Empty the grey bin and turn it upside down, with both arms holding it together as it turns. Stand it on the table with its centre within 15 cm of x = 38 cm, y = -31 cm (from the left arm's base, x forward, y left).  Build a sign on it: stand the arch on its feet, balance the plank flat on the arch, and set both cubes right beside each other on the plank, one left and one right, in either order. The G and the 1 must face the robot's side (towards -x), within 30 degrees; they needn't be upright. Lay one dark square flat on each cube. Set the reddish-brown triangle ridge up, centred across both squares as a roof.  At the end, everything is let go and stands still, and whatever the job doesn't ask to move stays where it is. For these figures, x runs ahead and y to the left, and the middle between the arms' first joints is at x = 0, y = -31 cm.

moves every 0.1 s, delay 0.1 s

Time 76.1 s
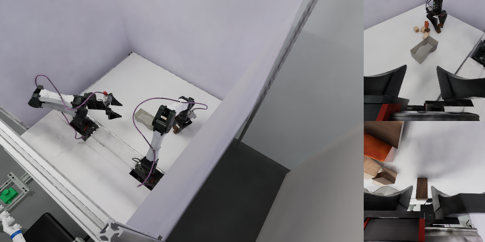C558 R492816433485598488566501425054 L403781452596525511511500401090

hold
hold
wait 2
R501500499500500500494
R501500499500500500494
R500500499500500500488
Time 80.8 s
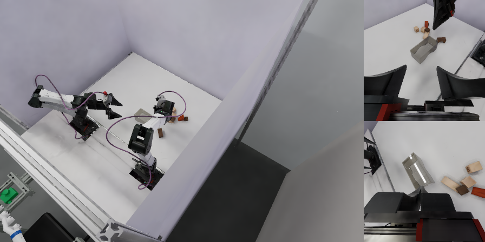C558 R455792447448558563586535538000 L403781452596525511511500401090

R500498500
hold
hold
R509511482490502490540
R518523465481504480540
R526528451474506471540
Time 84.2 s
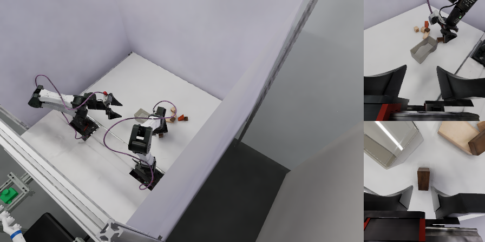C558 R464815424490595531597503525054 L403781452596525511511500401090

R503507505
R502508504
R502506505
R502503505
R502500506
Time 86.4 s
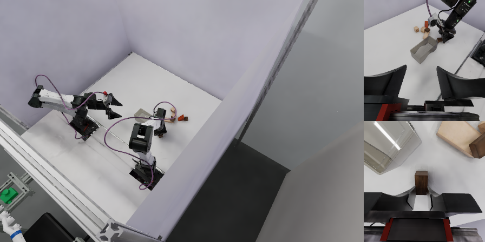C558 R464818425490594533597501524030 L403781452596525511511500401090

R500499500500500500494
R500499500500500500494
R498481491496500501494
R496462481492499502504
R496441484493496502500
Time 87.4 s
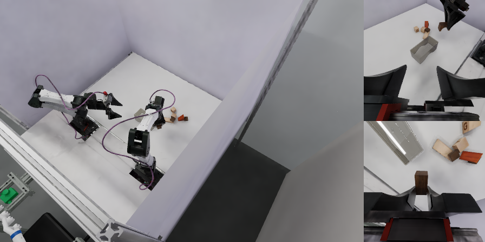C558 R461789432487594532591499540030 L403781452596525511511500401090

R447477536498460501500
R446482541499461501500
R452500541502464501500
R458515539503467501500
R474534517500478501500
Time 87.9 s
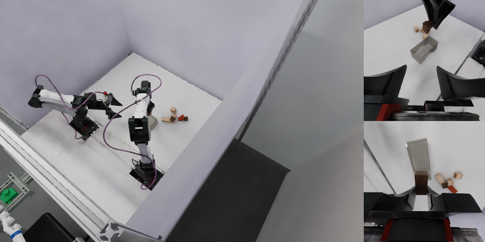C558 R443785449475594523566499576030 L403781452596525511511500401090

R486541506499488501500
R493528501501494502500
R494517499501496502500
R494505503502496502500
R494502503502496502500
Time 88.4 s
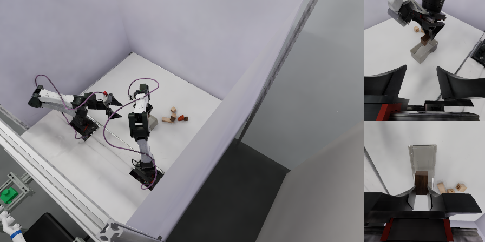C558 R441795450474595519560501580030 L403781452596525511511500401090

R494503501501496502500
R494503500501496502500
R495503500501496502500
R495503498500497501500
R497502498
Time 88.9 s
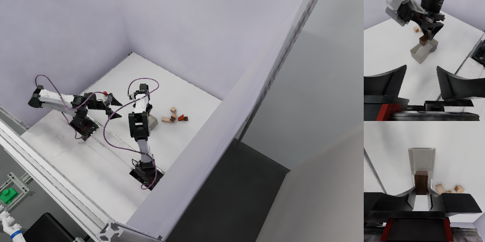C558 R440795451472594519558500582030 L403781452596525511511500401090

R498501499
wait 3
R501501501
R501503503
R501504504500500501500
R500505506
R501504506
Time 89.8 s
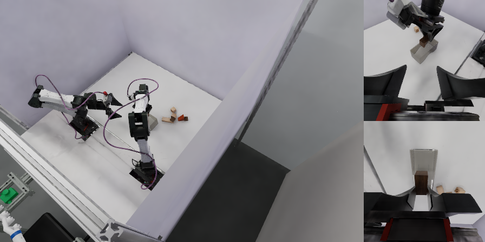C558 R439797451471594518556501583030 L403781452596525511511500401090

R501503505
R502502504
R501502503
R502504502
R502505501
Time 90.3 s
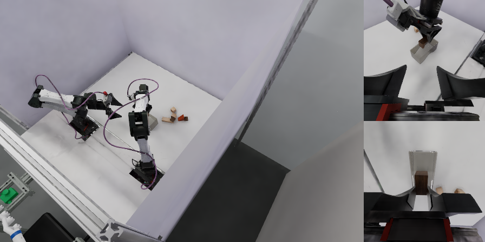C558 R439798452471594519556501583030 L403781452596525511511500401090

R502505501
R502504502
R502503502
R502502502
R502502501
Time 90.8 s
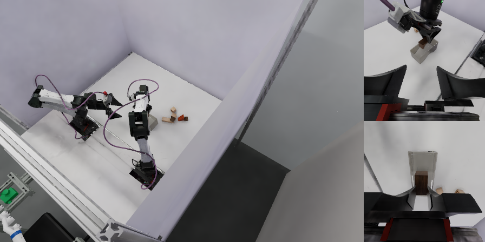C558 R439799452471594519556501583030 L403781452596525511511500401090

R502502500
R502501500
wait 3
R501502501
R501504502501501500500
R501504501
R501504500
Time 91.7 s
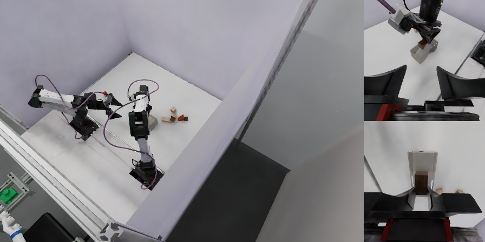C558 R439800452471594519556501583030 L403781452596525511511500401090

R501501500500501500530
R501499501501501500530
R501499501501501500524
hold
hold
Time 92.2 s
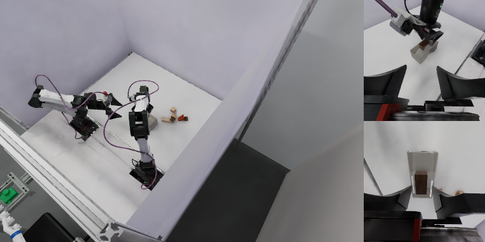C558 R439801452471594519556501583059 L403781452596525511511500401090

hold
R501498500
R501489495498501500500
R501481490496502499500
R504467491495508499500
R506454496496514499500
R520455502497526499494
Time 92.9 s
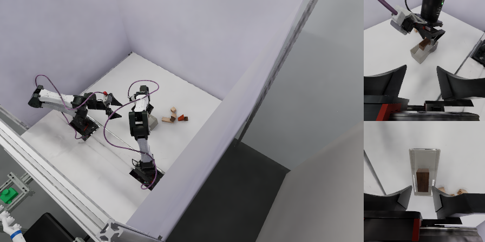C558 R439797451471594517559504581059 L403781452596525511511500401090

R534464503497535498494
R549480501494543497488
R556488502494547497492
R556495504494549497494
R555503504493549497500
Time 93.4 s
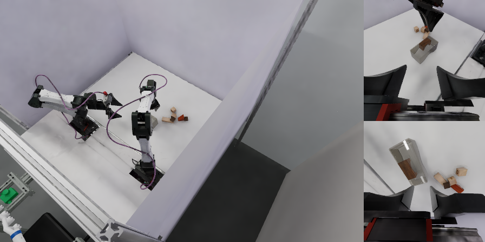C558 R455789454482595525589505545047 L403781452596525511511500401090

R554511505492549497500
R553515505492549497500
R552517506493550497500
R552519508495550496500
R548522510496547496500
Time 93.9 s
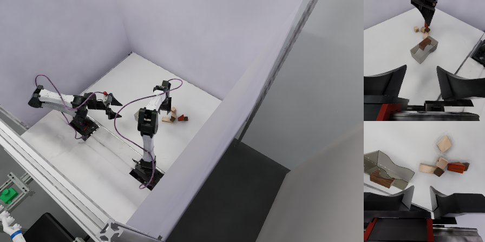C558 R474797454496598520599507487046 L403781452596525511511500401090

R544525513497544495500
R531527511497533496500
R520529507498524496500
R511517506499514496500
R507508504500509496500
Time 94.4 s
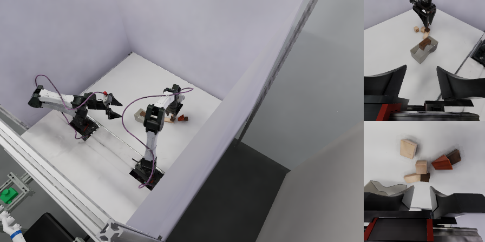C558 R484808455503599514587504451046 L403781452596525511511500401090

R505504503499505496500
R505503501499504496500
R505503500499503496500
R505503500498502497500
R504503499498502497500
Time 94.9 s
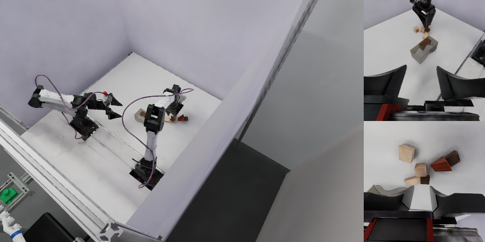C558 R484808456506599515585503448046 L403781452596525511511500401090

R502502499
hold
R501497500
R500497501
R499497501
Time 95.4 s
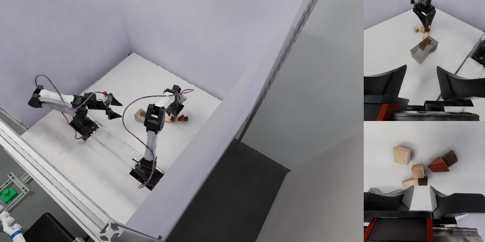C558 R485809456508599513584500446046 L403781452596525511511500401090

R499497501
R499498501
R499497501
R499498501
R499498500
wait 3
R499501499
R499503498
R499505497500501501500
R499507495
R499507495
R499507496
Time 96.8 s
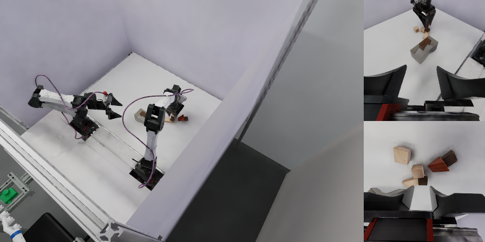C558 R485810455508599512584500446046 L403781452596525511511500401090

R500504498
R500504499
R500504499
R500504499
R500502499
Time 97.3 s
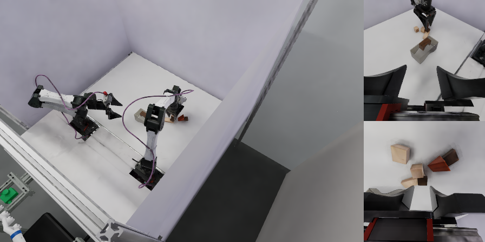C558 R485811454507599511584500446046 L403781452596525511511500401090

hold
R500497502
R500497502
R500497501
R500497500
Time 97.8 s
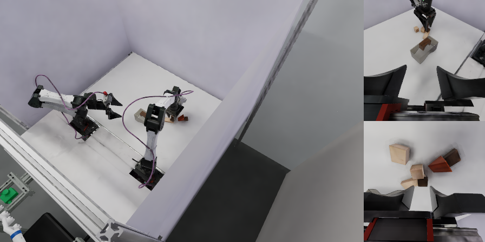C558 R485812455507599512584501446046 L403781452596525511511500401090

R500497500
R500502500
R500506500
R500510499
R500511500
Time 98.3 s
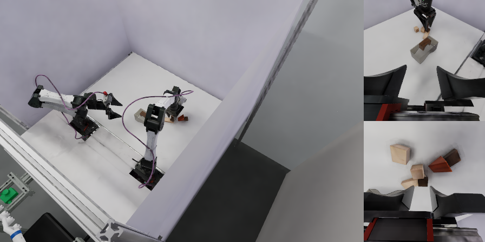C558 R485812455507599513584501446046 L403781452596525511511500401090

R501511501
R501511502
R501513501
R501513500
R500511500
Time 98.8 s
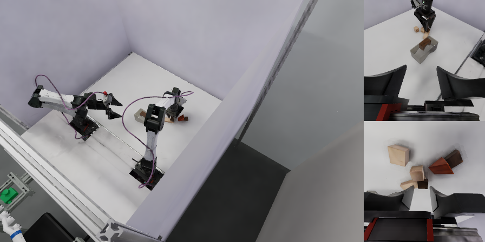C558 R485814455508599514584501446046 L403781452596525511511500401090

R500509500
R500508499
R500509499
R500509498
R500508498
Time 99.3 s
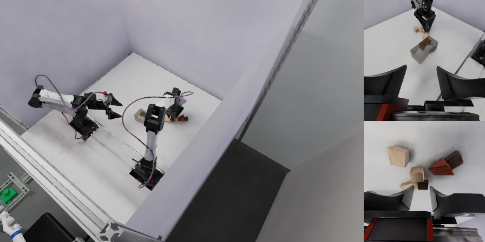C558 R485815455508599515584501446046 L403781452596525511511500401090

R500508498
R500508498
R500507498
R500504499
hold
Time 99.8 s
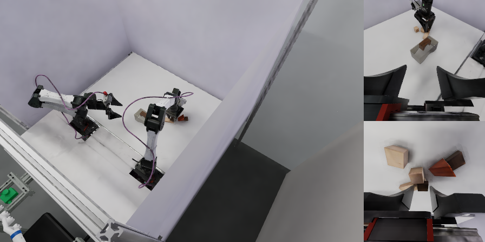C558 R485817455507599513584501446046 L403781452596525511511500401090

hold
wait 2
R500499500500500499494
R500499500501500499494
R500499500501500499488
R501499500500500499488
